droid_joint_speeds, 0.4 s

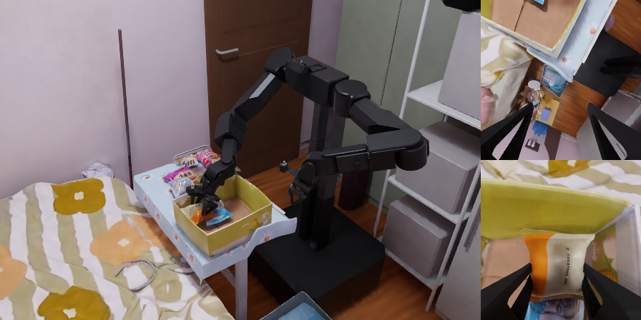R joints -56 -5 72 -51 -55 -47 51, 604 49 82, 53 3 -85, 10 -99 3, 63. L joints 85 -76 -105 118 74 -18 -58, 313 297 197, 12 -23 -97, -88 -47 0, 86. Camera 1211 1250 1241, -46 -68 -56, -83 56 0

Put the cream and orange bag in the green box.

[0.05, -0.03, -0.02, 0.09, -0.01, 0.06, -0.08, 0.39, 0.00, 0.00, 0.00, 0.00, 0.00, 0.00, 0.00, 0.12]
